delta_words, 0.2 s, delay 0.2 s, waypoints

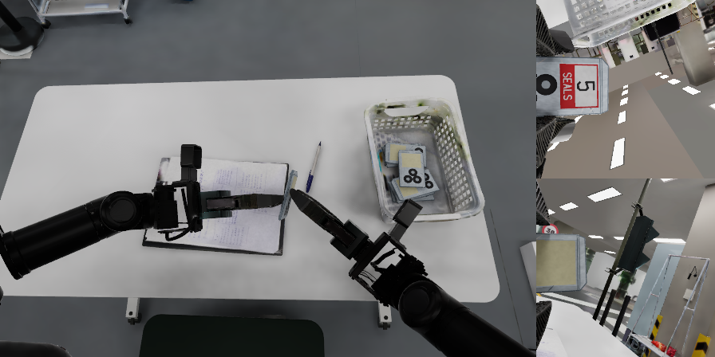R -2 674 276, -74 -12 66, 15 93 34, 71. L -16 682 261, 99 -15 -1, -14 -93 -35, 57. Camera 858, -6 91 41, 100 7 0

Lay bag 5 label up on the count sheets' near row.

R right 20 down 2 near 3 tipaway 0 open 1 L left 21 down 5 away 1 tipnear 1 close 15
